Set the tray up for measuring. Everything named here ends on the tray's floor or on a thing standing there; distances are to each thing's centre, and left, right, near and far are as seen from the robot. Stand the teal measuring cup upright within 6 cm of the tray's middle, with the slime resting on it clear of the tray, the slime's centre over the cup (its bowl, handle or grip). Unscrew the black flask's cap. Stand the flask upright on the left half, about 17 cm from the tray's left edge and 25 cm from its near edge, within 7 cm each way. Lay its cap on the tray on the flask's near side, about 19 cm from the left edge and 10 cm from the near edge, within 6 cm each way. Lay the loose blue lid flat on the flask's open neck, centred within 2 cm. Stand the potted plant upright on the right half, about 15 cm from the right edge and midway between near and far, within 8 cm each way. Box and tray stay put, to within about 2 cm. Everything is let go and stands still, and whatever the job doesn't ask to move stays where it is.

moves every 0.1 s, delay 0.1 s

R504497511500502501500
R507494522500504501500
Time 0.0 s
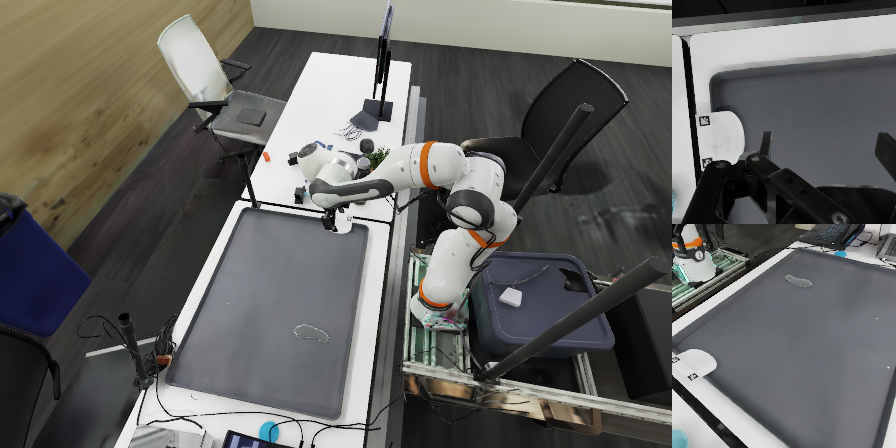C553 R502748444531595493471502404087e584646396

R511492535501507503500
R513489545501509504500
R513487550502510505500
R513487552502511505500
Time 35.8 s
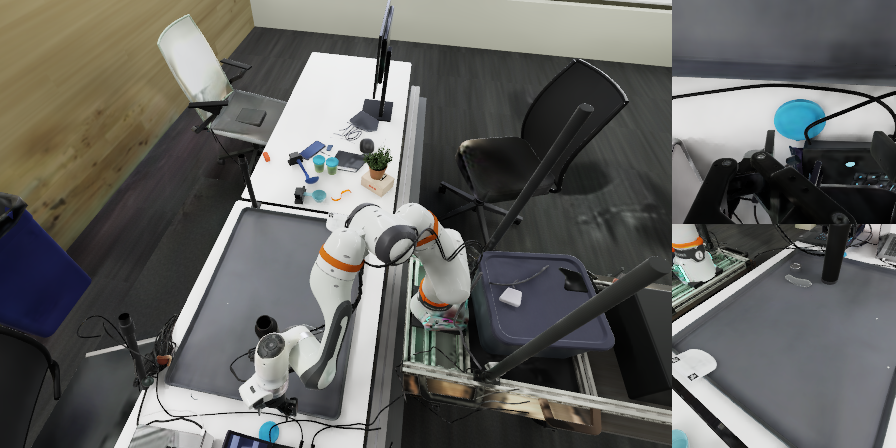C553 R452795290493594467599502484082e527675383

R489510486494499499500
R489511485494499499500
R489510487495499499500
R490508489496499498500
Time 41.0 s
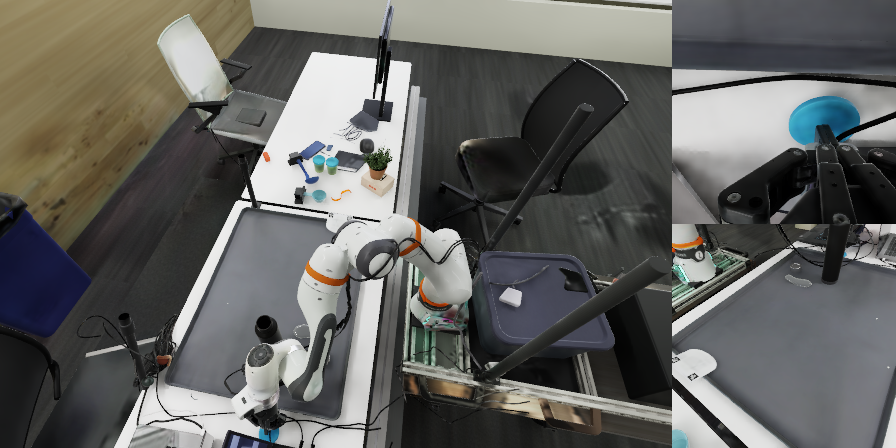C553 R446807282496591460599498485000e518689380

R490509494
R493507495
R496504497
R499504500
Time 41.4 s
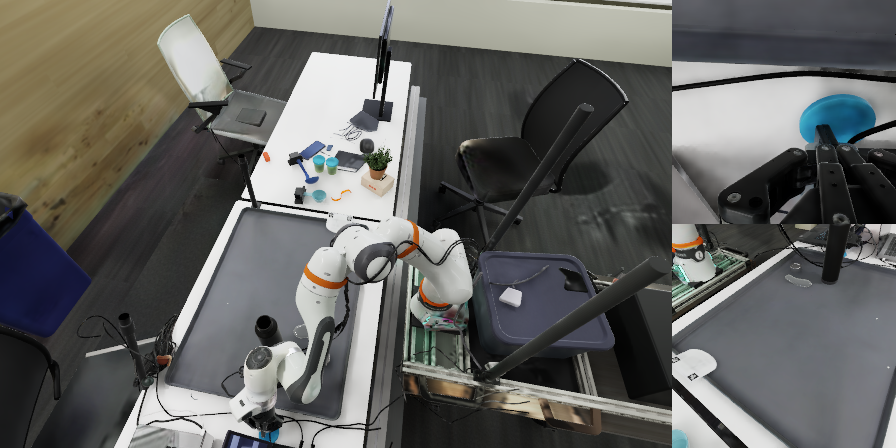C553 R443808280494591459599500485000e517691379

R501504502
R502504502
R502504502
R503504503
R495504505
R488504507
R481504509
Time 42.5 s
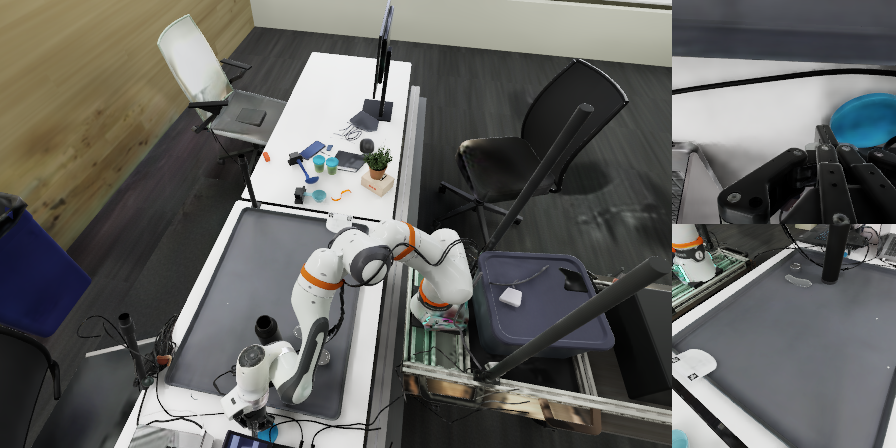C553 R435809281492590458599501484000e515695379

R489503507
R493504506
R494506505502499497500
R495507506502499497500
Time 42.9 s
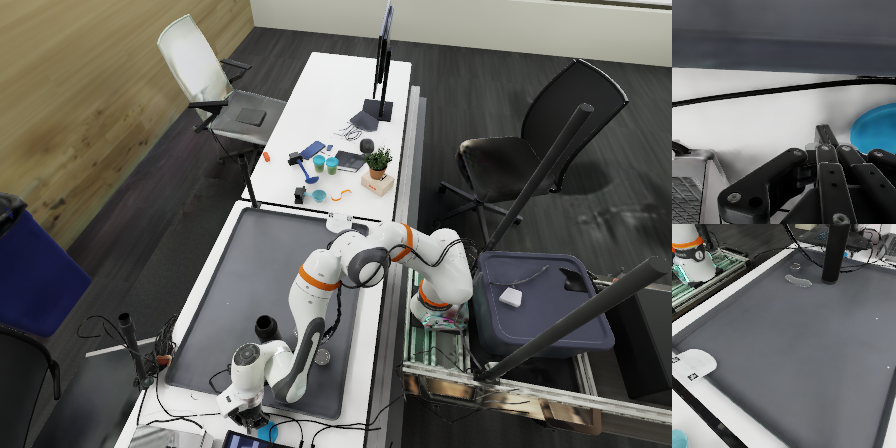C553 R431810282491590458599502484000e514698379

R494506506502499497500e497508500
R492508507502499497500
R493507507502499497500
R497507507501499497500
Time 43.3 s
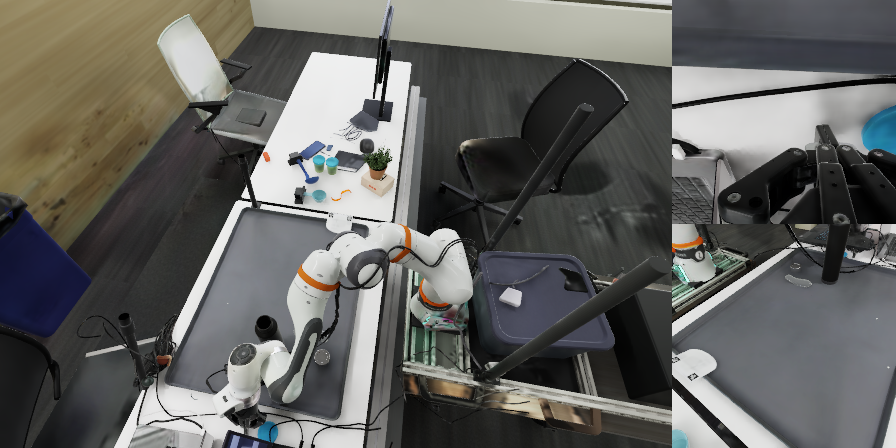C553 R429810282491591458599502484000e513699378

R501509506501499497500
R504507505501499497500
R505506505502499497500
R500500500500500500500
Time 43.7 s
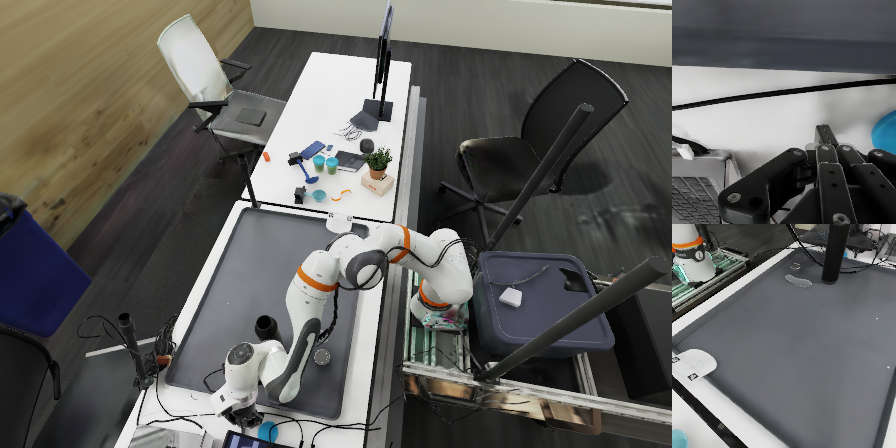C553 R427810282491590458599502484000e513701378

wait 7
R506492501
R512483501
R524480499501500498500
R535477497
R534477498
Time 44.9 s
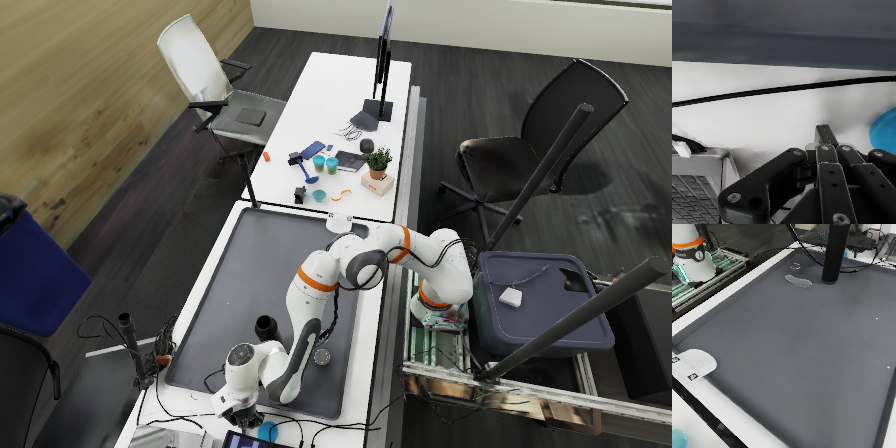C553 R427810282491590458599502484000e513700378

R535480500
R534483503501501498500
R529486505
R527488505
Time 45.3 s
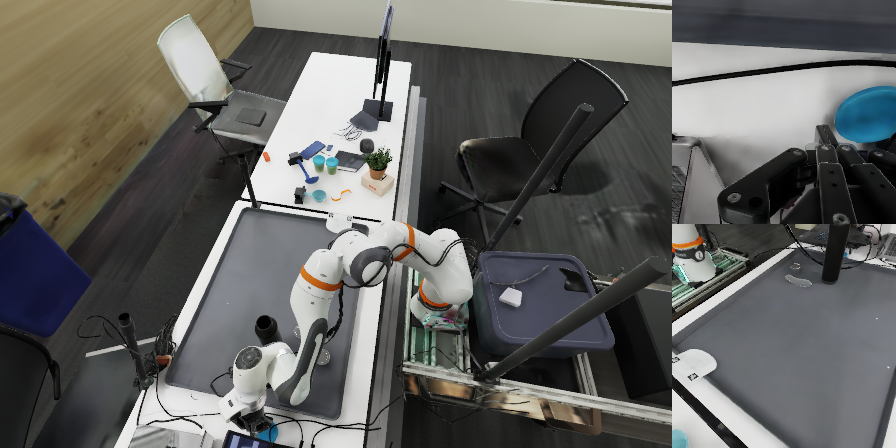C553 R436808279493591459599501485000e515695378

R524489505
R521489505
R519490505
R517491505501501499500
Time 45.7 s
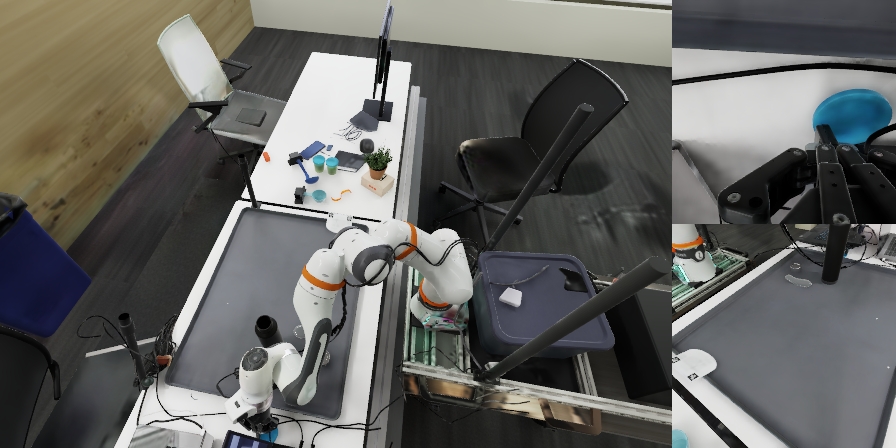C553 R440808279493591459599501486000e516693378

R516491505
R515493506
R515495505
R514497505
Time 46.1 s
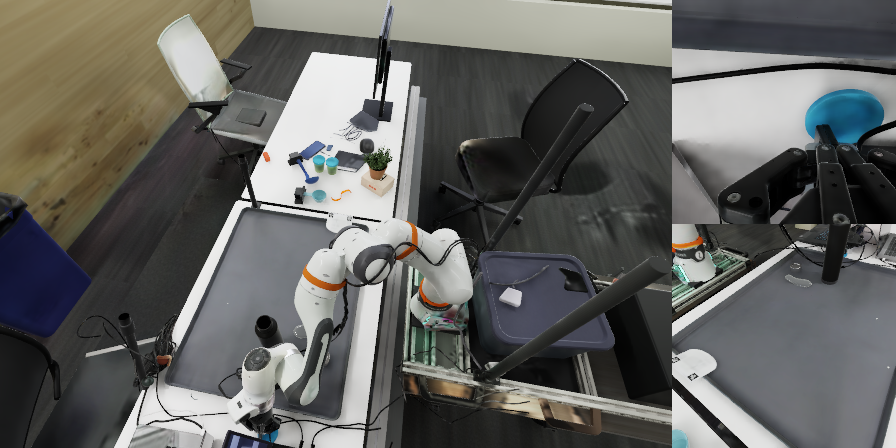C553 R441808279493591459599501486000e516693378

R514498506
R514498506502501498500
R513498506502501498500
R513498506502501498500
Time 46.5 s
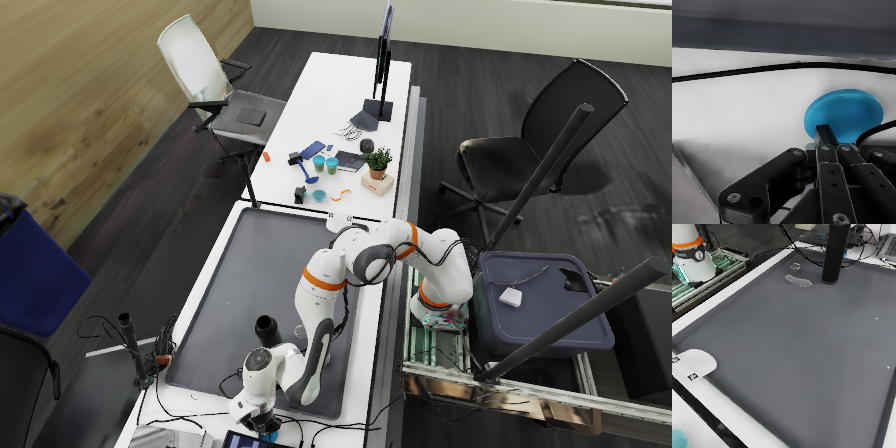C553 R442808278493591458599501486000e516693378

R513498506502501498500
R513498506502501498500
R512498506
R511498506
R510498506
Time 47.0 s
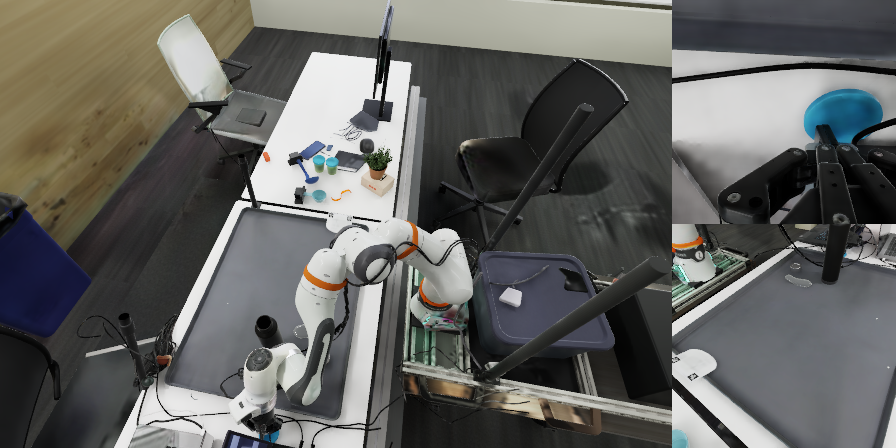C553 R443808279493591459599501485000e517692378

R508498506
R506498506
R504498505
R502498504
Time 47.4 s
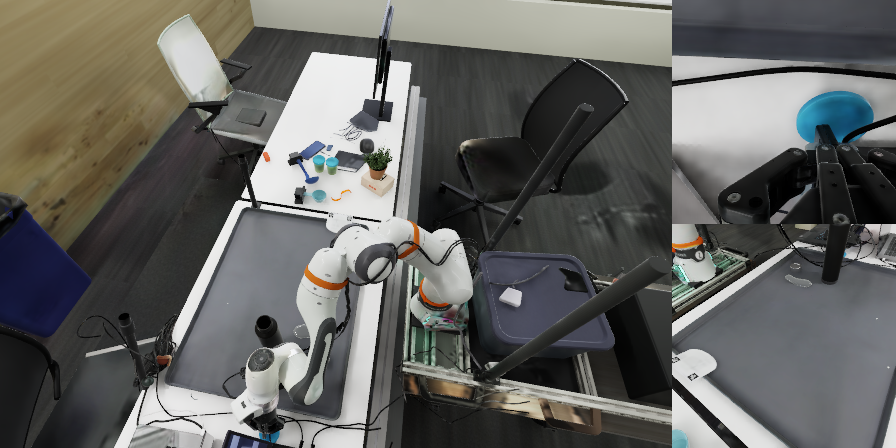C553 R444808279494591459599500485000e517691378

R500498502
R499498501
R498498500
R498498499
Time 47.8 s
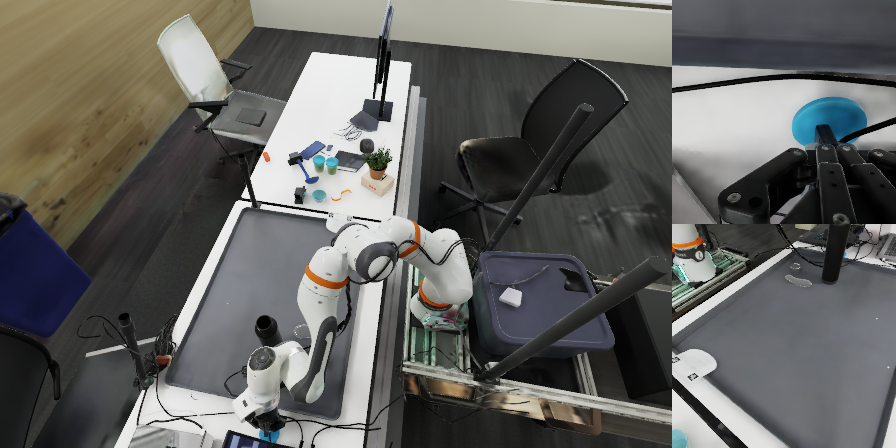C553 R445808280494592460599500485000e518690379

R498498499
R498498498
R498498498
R498498498
R498498498
R498499498
R498499498
R498499498
R498499498
R499503499
R499506499
R500509500
R500512500
R498511501
R497511501
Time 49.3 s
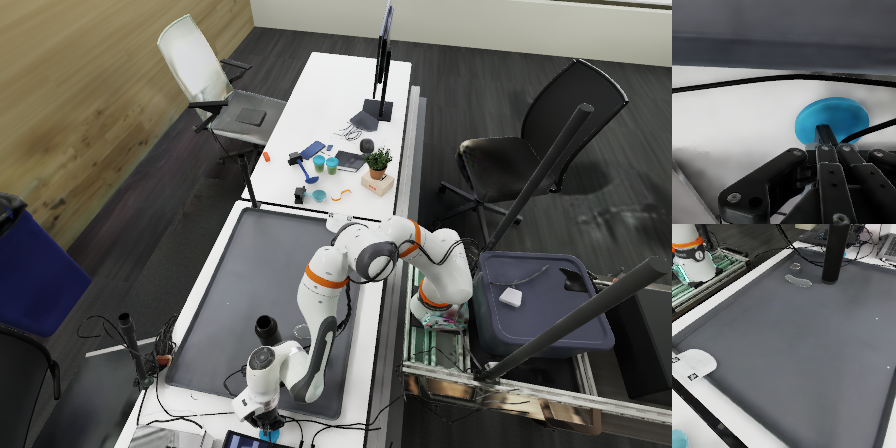C553 R445808281494592460599500485000e518690379

R494509501
R491509502
R491509501
R490509501
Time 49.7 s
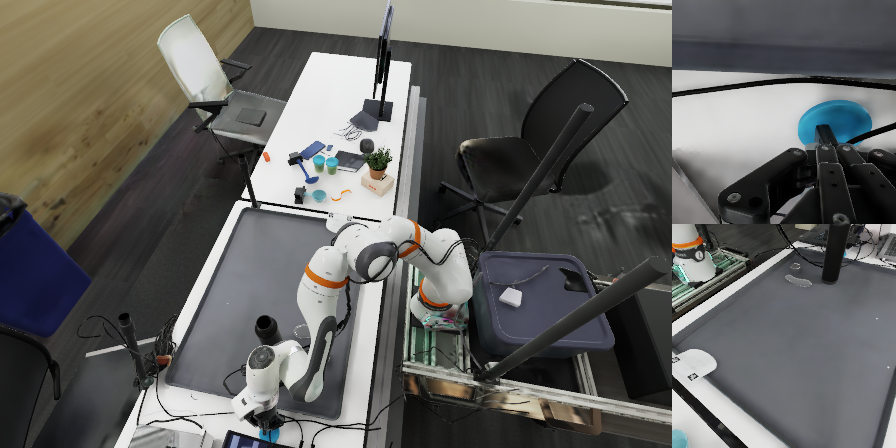C553 R444808281494592461599500485000e518690379

R490509500
R492509500
R491509500
R491509500
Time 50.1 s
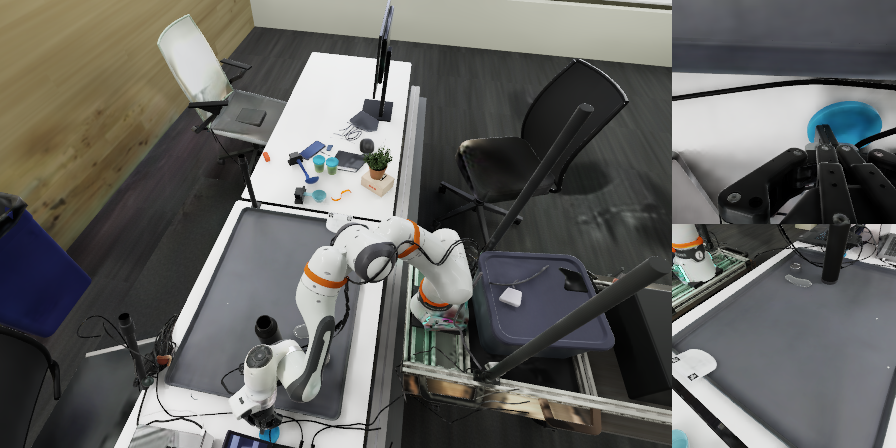C553 R442808282493592461599501484000e517691379

R492509500
R494509500
R496510499
R497510499
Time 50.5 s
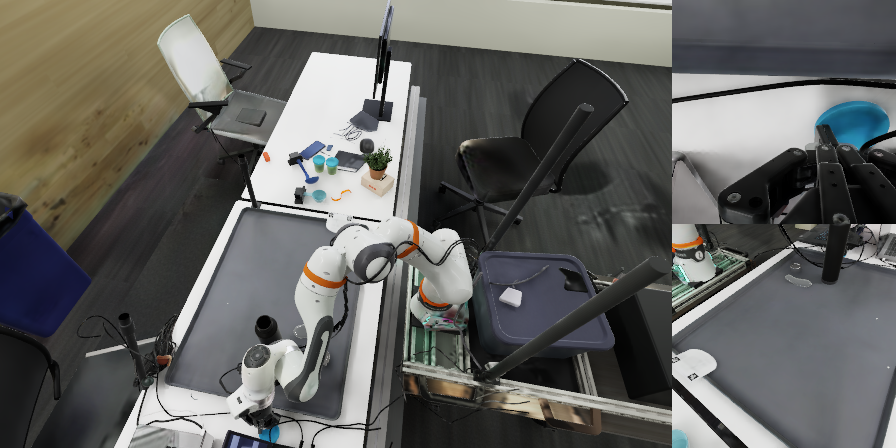C553 R441808282493592461599500483000e517691379

R498509499
R498509499
R499509499
R500509499
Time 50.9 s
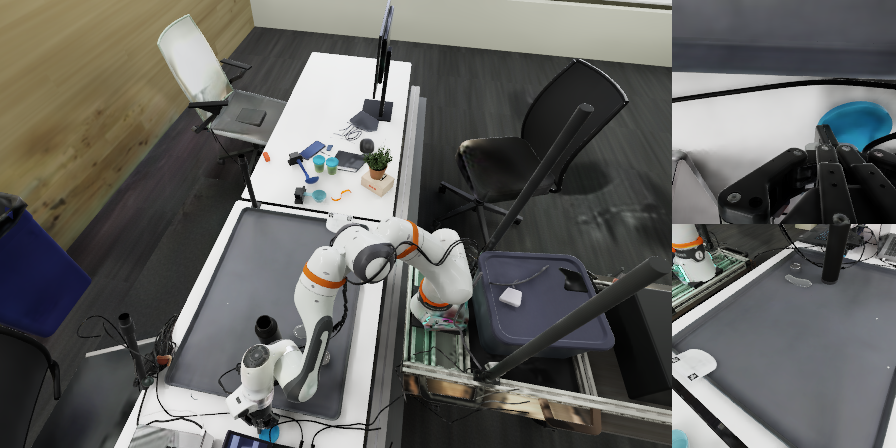C553 R440808282493592461599501484000e517692379

R501509499
R502509499
R502509499
R503509499
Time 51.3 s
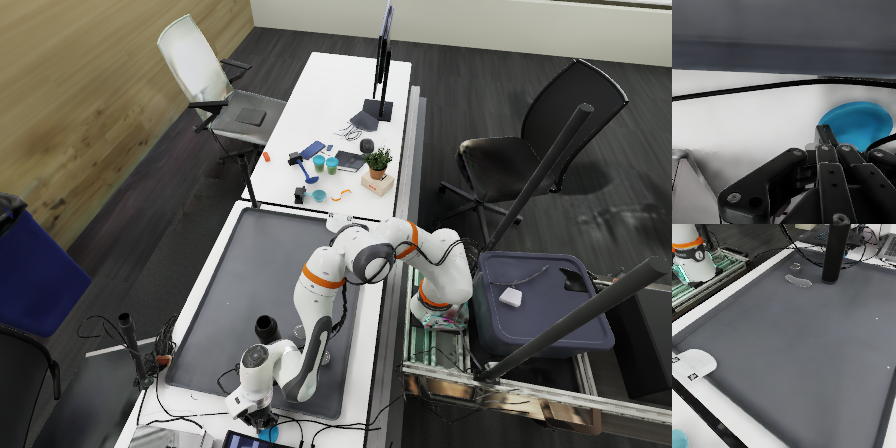C553 R439809282493592460599501484000e516692379

R503509499
R502500500499500498540
R502492501499500498540
R503483503501502502540
R504473502502503506540
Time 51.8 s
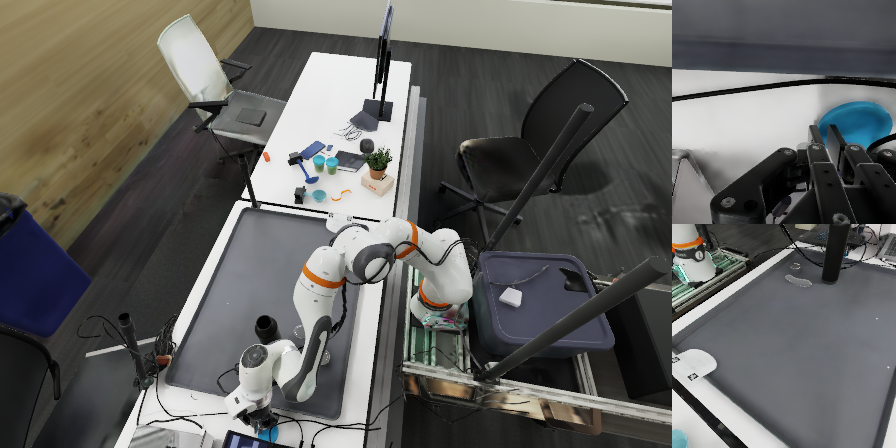C553 R439808282493592461599501484016e517692379

R510467501504505512540
R517463502506508516540
R526474501507509518540
R531483501507510518533
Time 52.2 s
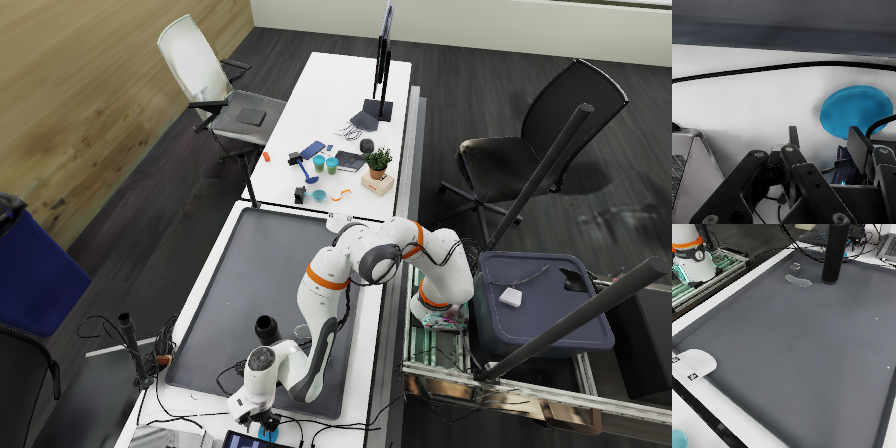C553 R439803281483592464598511482051e520687375

R527494502505508514524
R520500502503507510515
R512501504500505506506
R506502505499504504500
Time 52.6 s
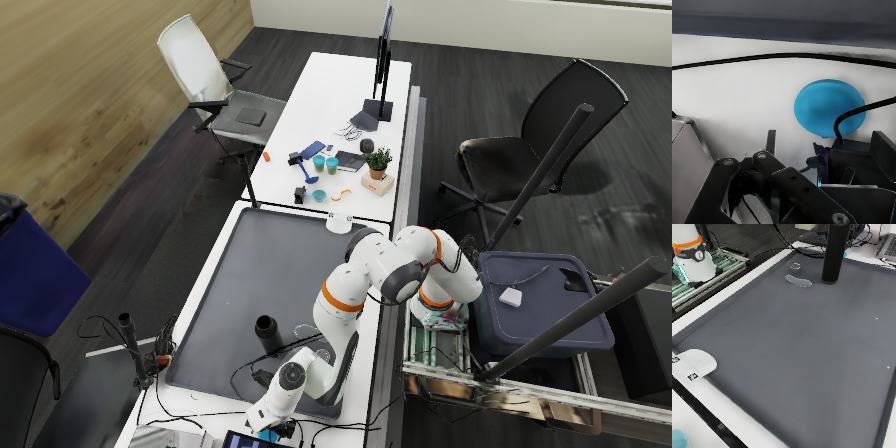C553 R445804279470591471595524479080e528680363

R503501505498503502500
R503502503497503502500
R503500500497503501500
R504502499497502501500
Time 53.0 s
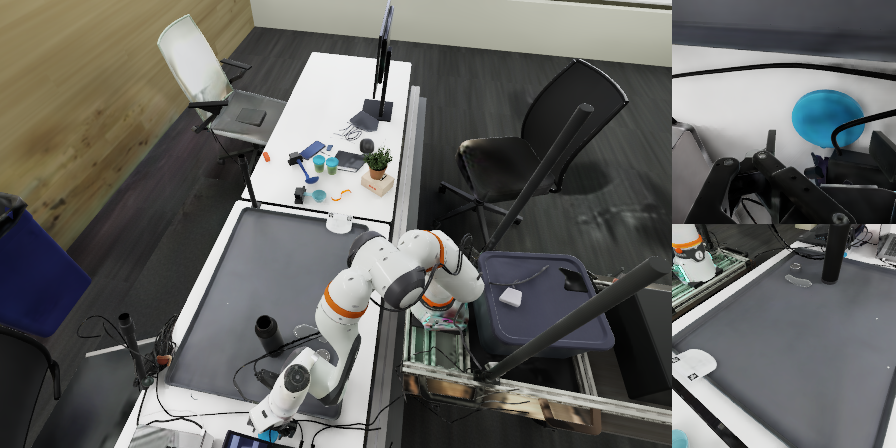C553 R445807280467591473594527478080e530680360

R504503497497502501500
R503501497497502501500
R502501497496502501500
R502501496496502501500
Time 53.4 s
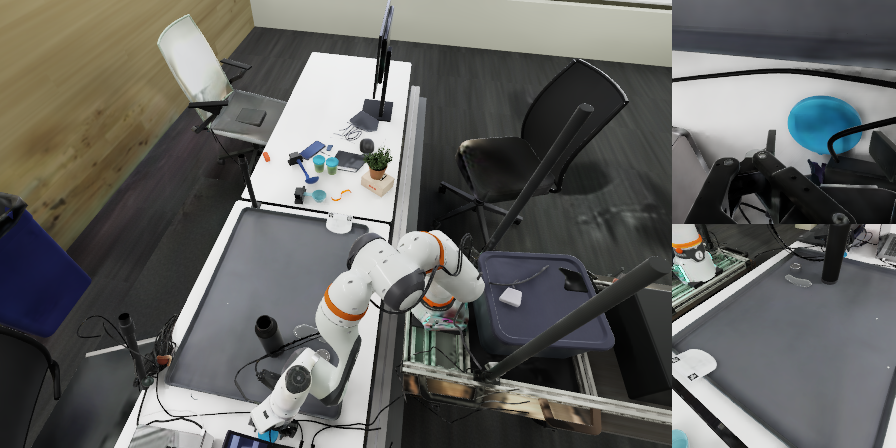C553 R446809280467591474594527478080e530681359

R501499497496502501500
R501498497497502501500
R501497497497502501500
R501497497497502501500
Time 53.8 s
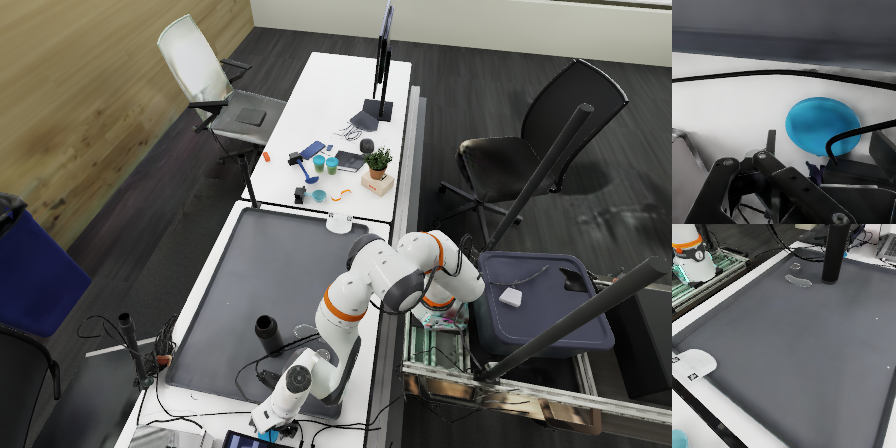C553 R446809280467591473594527478080e529682358

R501497497497502501500
R501497497497502501500
R501498498497502501500
R501498499
R502499501
